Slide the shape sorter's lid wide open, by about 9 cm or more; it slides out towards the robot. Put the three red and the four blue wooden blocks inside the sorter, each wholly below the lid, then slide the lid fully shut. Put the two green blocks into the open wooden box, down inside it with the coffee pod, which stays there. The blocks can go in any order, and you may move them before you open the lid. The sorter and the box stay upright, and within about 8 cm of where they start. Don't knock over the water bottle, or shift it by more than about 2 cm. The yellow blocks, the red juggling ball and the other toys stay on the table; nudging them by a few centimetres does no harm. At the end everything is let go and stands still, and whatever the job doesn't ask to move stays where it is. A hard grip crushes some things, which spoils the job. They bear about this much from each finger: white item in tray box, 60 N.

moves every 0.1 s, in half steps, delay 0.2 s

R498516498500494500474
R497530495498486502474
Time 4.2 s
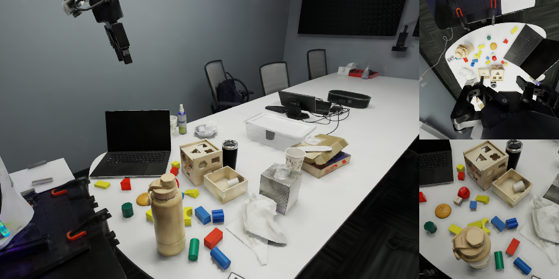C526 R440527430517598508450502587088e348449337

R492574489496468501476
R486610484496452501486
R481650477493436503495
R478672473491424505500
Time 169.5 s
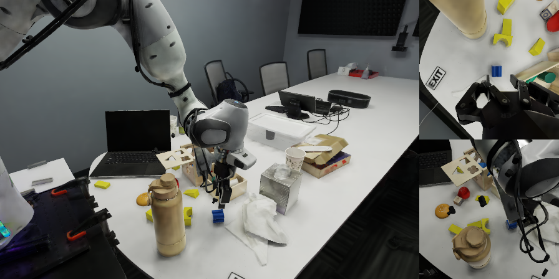C526 R509637405488599499487500599060e441488378

R498496498
hold
hold
hold
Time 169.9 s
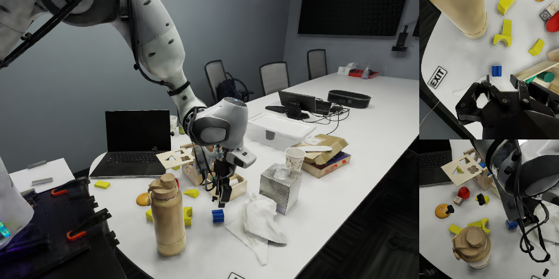C526 R509636405488599498487500599060e440487379

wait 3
R508514503
R513528506500498500500
R511548506500496500500
R509568505
R511580506
R513584508
R515578508
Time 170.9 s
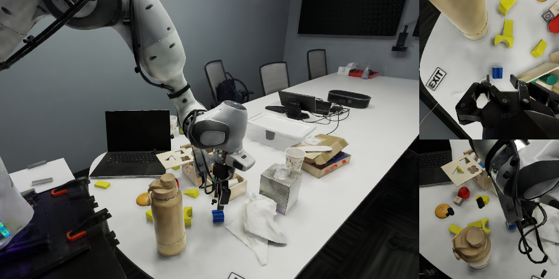C526 R507640405487599498486501599060e441489379

R515568508
R513550508
R509534505
R509522505
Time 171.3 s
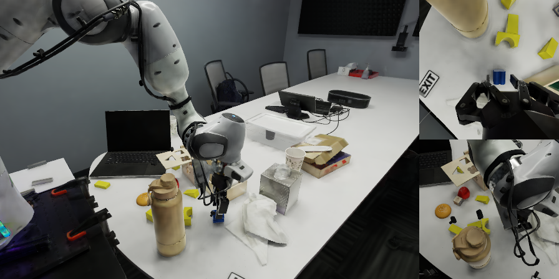C526 R506649404487599497486501599060e443495380

R508516503
R507514505
R507514505
R508514503
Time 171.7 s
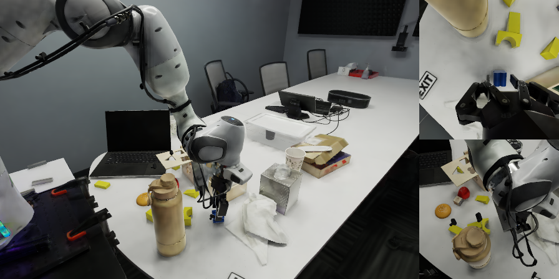C526 R506650404487599497486501599060e444496380

R508514503
R506514503502498498460
R506514503502498498460
R506512503502498500460
R506508503500498500460
R506504503500500500460
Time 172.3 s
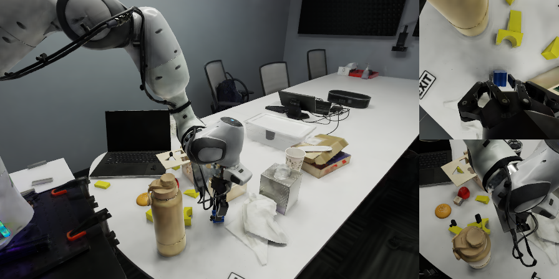C526 R506651404488599498485500599044e444497381

R506502503500500500464
R502502502500500500464
R500502502500500500464
hold
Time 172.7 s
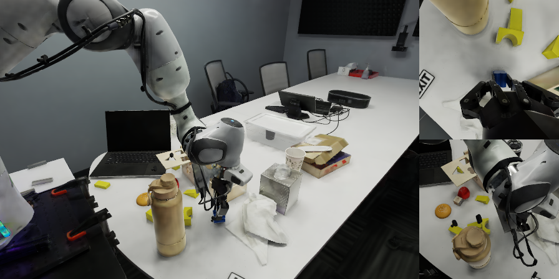C526 R507652405488599498484500599036e444497381

hold
hold
hold
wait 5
R492490497
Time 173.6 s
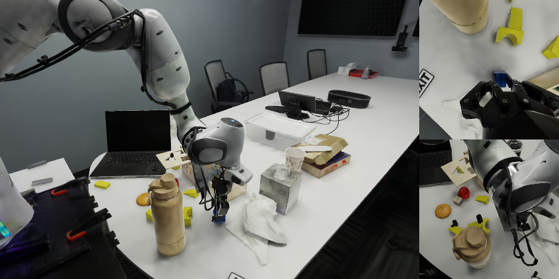C526 R507652405488599498484500599036e444497380

R487478494
R491446495
R495412495
R494378501
R492350503
R480344529502506502490
R468350552504510503490
R455370593510520499490
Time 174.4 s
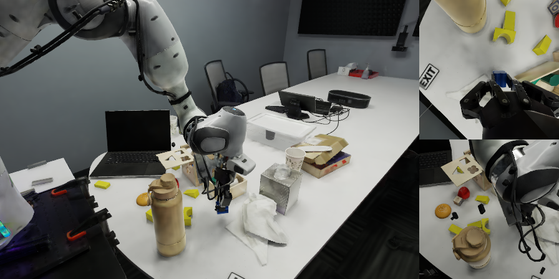C526 R510641408490600499484499599036e442491380

R446388624514526498490
R437402643519530497490
R437408649521532495490
R439410647521534493490
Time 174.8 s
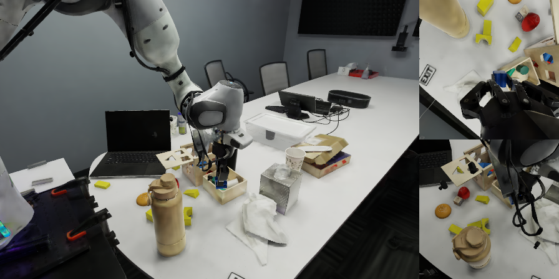C526 R508625423492599506491493599036e436481380

R442410641521536491490
R446410638521536491490
R446410636521536491490
R450426628521536491490
